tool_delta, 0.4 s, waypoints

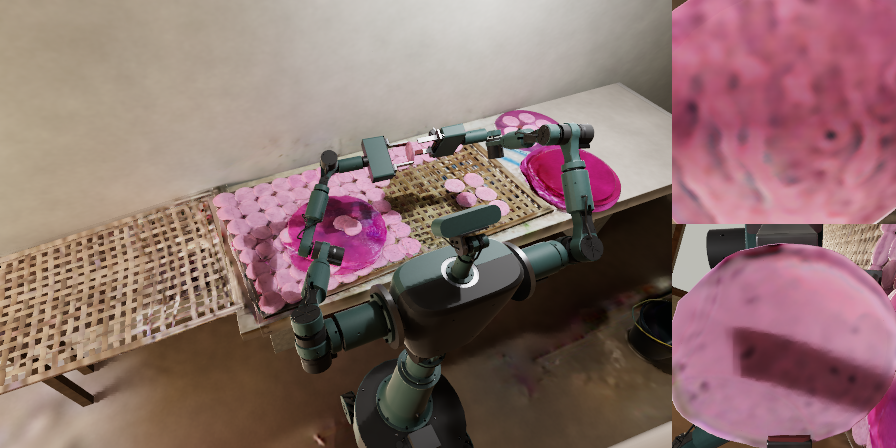R 287 862 1094, -98 6 -21, -3 92 39, 79. L 246 872 1071, 97 -6 23, -23 -39 89, 66. Camera 1182, 0 76 65, 100 0 0

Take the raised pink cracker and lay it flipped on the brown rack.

R484501530498500501501 L500500500500500500498
